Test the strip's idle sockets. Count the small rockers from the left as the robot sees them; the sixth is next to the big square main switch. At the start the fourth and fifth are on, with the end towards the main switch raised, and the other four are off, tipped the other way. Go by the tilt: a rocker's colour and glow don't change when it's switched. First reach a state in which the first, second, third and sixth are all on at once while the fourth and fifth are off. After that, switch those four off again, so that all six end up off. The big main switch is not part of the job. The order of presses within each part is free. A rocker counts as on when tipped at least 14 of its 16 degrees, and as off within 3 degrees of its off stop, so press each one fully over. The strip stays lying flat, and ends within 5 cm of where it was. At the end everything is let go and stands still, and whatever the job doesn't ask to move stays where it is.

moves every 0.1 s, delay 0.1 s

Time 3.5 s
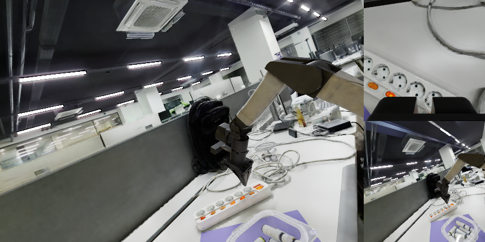C503 R527592428472587541581499559000

R504515498497502497500
R504514498497502498500
R503509498498502498500
R502504499
R502501499
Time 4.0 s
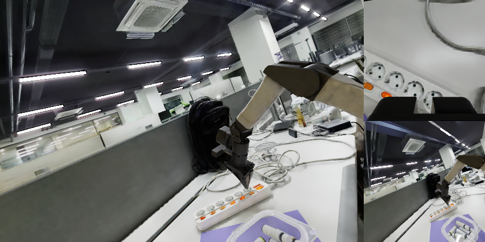C503 R528595427474588539582498558000

hold
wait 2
R500506498499499500500
R501512497498499499500
R502515496497499498500
R502516496497499498500
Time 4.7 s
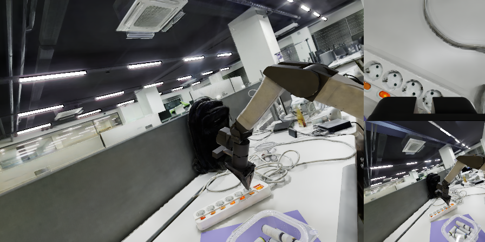C503 R528598427476589538582498557000

R503518495497499498500
R504521494496499497500
R507531489494499496500
R510541485492499495500
R510544484491499494500
